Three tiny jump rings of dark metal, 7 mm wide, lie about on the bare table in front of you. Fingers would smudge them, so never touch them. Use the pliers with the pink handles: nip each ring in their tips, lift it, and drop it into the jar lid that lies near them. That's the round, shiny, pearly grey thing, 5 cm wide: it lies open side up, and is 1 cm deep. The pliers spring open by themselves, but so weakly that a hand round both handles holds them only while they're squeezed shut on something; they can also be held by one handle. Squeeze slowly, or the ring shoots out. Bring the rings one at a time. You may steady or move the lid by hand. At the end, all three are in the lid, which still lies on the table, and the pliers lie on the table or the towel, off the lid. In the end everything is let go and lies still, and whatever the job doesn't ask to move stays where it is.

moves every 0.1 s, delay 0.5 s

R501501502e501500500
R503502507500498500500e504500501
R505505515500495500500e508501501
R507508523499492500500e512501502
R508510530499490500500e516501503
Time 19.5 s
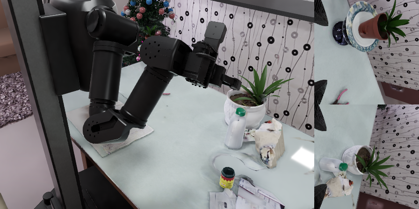C532 R551607452542558570586500448092e466620405 L448643643580558516520500402093e371632559

R509512537499489499500e518502504
R508515543499487500500e520501505
R505518549498485500500e523500506
R503520553498484499500e525500506
R499522557498483499500e525499507
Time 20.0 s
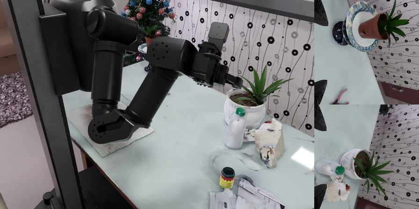C532 R553610458537559572589499455092e469620405 L448643643580558516520500402093e371632559

R495525559497482500500e527497507
R490528559496481499500e528496507
R485532557495482499500e526495507
R479536554495482500500e525495507
R475538550494482499500e524494507
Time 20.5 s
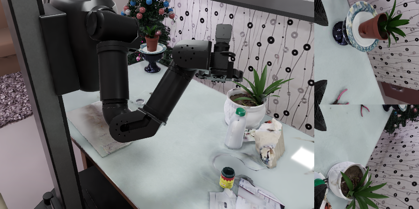C532 R556618482520561577598496478092e480620408 L448643643580558516520500402093e371632559

R472541543494483499500e522493506
R469544537494484499500e520492505
R467547529493485500500e519491504
R466547521493486500500e518491504
R467546513493487500500e516491503
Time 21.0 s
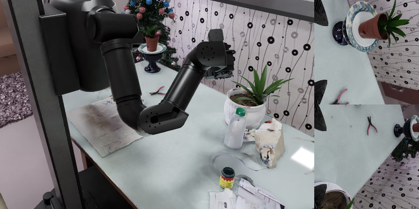C532 R549634510497567575599493511092e493617411 L448643643580558516520500402093e371632559

R469545506493489501500e514491502
R471543501493490501500e512492502
R474540496494491500500e510492501
R478536493495493500500e508493500
R481531491495495501500e507493500
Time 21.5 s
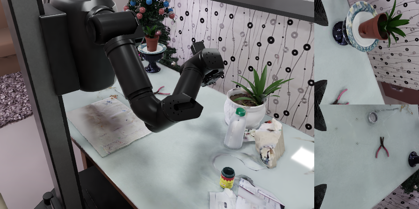C532 R534656526480574564593493537092e502613413 L448643643580558516520500402093e371632559

R485524491496496501500e506495500
R490517493497497500500e504496500
R494510495e503498500
R497504498e501499501
hold
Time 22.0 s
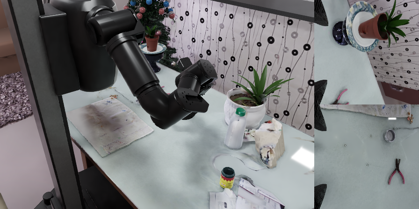C532 R521676525471580552586498551092e507609414 L448643643580558516520500402093e371632559

hold
hold
hold
L502503499e501501500
L509510496498499501500e505502499
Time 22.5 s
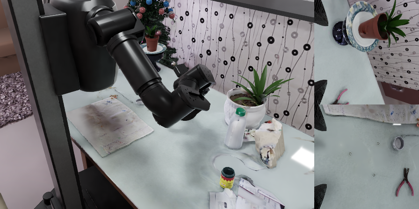C532 R517682522469582549584500554092e509608413 L448643643580558516520500402093e372632559

L520520491495498502500e509504498
L531529485494498502500e514505497
L538536478493499503500e518507494
L544541470492499505500e522507493
L549542463492499506500e525507493
L552541454493500507500e527507491
L551539448495501508500e527506489
L550534443496502508500e528505489
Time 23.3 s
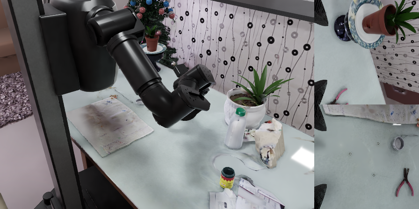C532 R517682522469582549584500554092e509608413 L456653640577562515524495403093e376633558

L546528441498503509500e528504489
L541521443500504509500e527503490
L536515445502505508500e525502490
L529510450503504508500e522501490
L523505456504504507500e519500491
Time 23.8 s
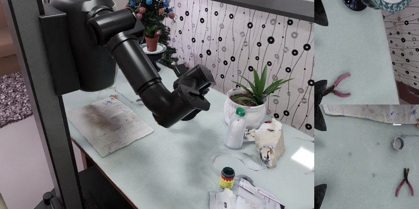C532 R517682522469582549584500554092e509608413 L478674620567573511529488405093e388637554

L519501464504504505500e515500492
L513500473503503503500e510500494
L508499484502502501500e505500496
L503499494e502500499
L501499499
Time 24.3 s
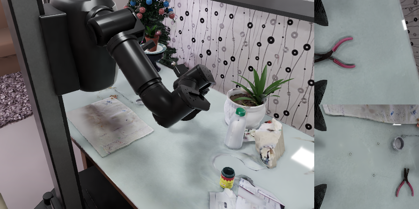C532 R517682522469582549584500554092e509608413 L495684595555583510526495404093e399638549

hold
hold
hold
L505504502500500500490
L509508503500499499490
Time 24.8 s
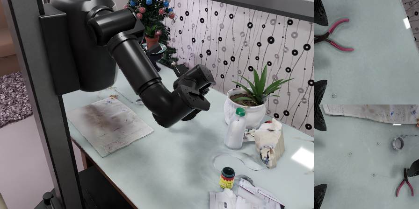C532 R517682522469582549584500554092e509608413 L499684587552585512523500403093e403638546

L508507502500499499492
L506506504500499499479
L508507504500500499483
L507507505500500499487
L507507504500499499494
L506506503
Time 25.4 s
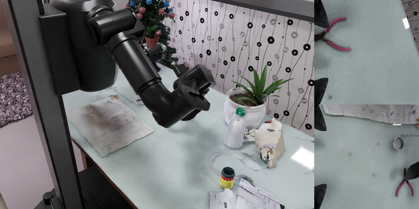C532 R517682522469582549584500554092e509608413 L502685587552584512523500403085e404638546

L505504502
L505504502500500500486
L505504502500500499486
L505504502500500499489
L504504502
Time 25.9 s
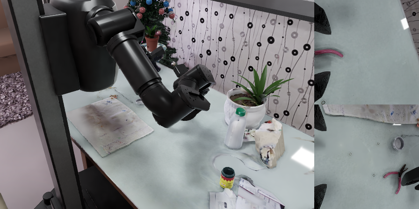C532 R517682522469582549584500554092e509608413 L505689589554583513524500403067e405638547

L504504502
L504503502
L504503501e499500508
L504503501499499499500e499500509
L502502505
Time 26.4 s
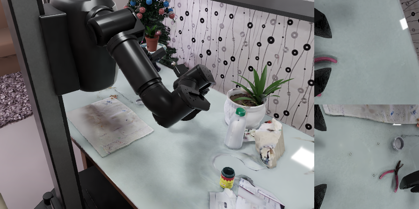C532 R517682522469582549584500554092e509608413 L507691590554583513524500403054e406637548

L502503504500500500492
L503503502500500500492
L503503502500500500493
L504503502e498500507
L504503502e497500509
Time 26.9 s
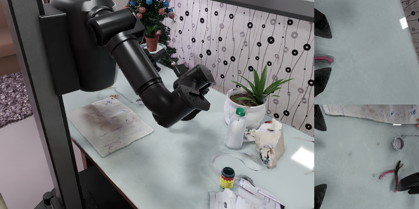C532 R517682522469582549584500554092e509608413 L509692590555583513525498403053e406637550

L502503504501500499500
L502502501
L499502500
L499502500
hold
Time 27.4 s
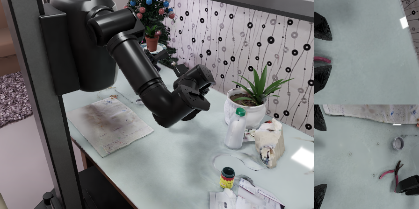C532 R517682522469582549584500554092e509608413 L511694591555583512525498403045e407637552

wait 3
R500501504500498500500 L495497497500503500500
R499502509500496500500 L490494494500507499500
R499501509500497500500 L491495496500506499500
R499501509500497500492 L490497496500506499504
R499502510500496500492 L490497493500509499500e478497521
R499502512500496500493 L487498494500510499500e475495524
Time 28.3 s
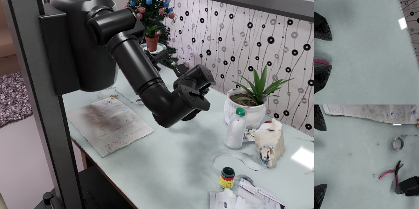C532 R517682522469582548584500555092e509608414 L511694591556582512524498403045e405637553

R500501509 L490498500501506499500
R499501510500496500491 L490499497501506499500
R498502513500495500492 L490499493500508499500
R498502516500495500493 L488500494500509499500
R498502514500495500500 L489500495500508499500
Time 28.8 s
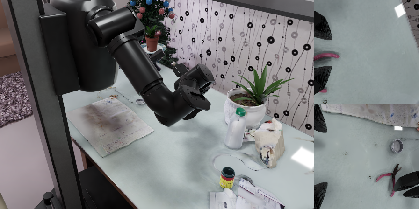C532 R516684527465582546580500560086e510610419 L507692588559581503511496401048e397637560

R499503514500495500489 L489501495500507499507
R498503514500494500490 L490500495500507499507
R498503515500494500492 L489501495500507499505
R499503515500495500500 L490500495500507499500
R499502513500496500500 L490501495500506499500
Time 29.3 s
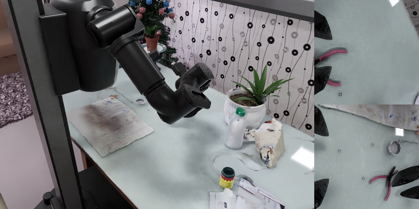C532 R515685532462582543575500566076e512613426 L502692585561579496497497400048e388634566

R498502513500495500490 L491500496500506499500
R498502514500495500490 L490500495500507499500
R499502515500495500492 L490500497501507499500
R499503515500494500500 L490501496500507500500
R499503513500495500500 L491500496500506500500
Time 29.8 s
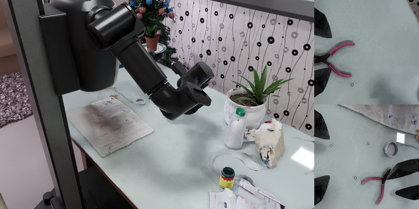C532 R513687539458582539569501573066e513615434 L497692583562578488485496401054e380632571

R499502513499496500490 L491500496500506499506
R499502514499495500490 L490501494500507499506
R498502516500494499493 L489501496500507499505
R499503515500495499500 L489501496500507499500
R498502513500495500500 L490502497500505500500
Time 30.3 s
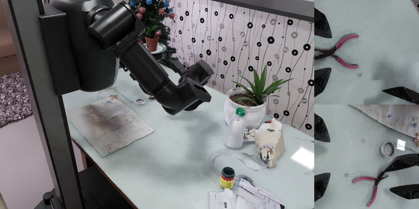C532 R512689545454582535561501579057e515617443 L493691580561577480473497404054e375628575

R499502512500495500490 L491502496500506500500
R499503513500495500490 L491501495500507499500
R498503515500495500492 L489502495500507499500
R499503515499495500500 L488502495499507499500
R500501511499496500500 L491501497500505500500
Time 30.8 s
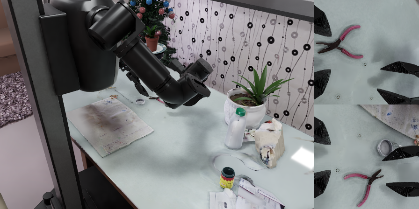C532 R510690552451582530554501584048e515617453 L488691578560575473462497408060e370625578

R500501510500496500493 L490502498500506500507
R499502510500496500494 L490502495500507499507
R499502510500497499495 L489504496500507500505
R500501509500497499500 L490504495500506500500
R500501508500497500500 L491503497500505499500
